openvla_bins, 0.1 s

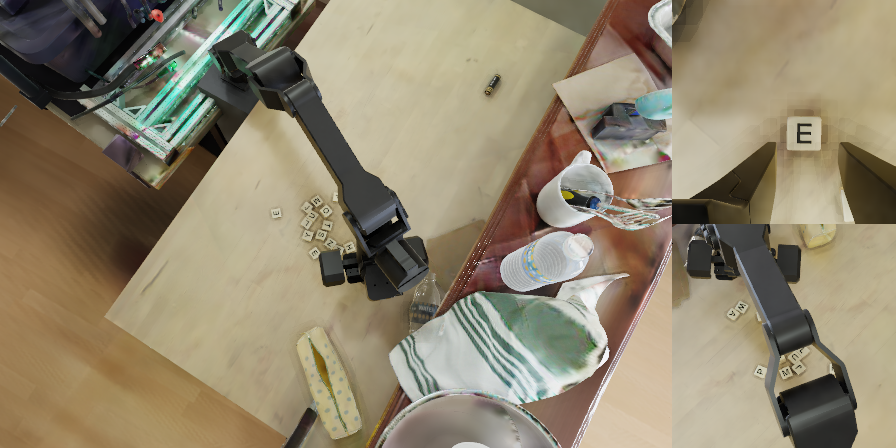R 68 102 867, 5 53 85, -99 16 -4, 28. Camera 905, 1 -25 -97

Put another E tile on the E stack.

129 131 133 128 128 128 84
